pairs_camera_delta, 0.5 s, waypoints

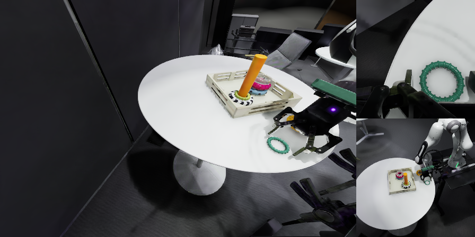R 322 81 389, -66 70 29, -42 -66 62, 79. Camera 350, 1 -69 -72

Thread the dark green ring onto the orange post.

position x=-1 y=+1 z=+5 rotation rx=-0.1 ry=+0.1 rz=-0.2 grip=-55
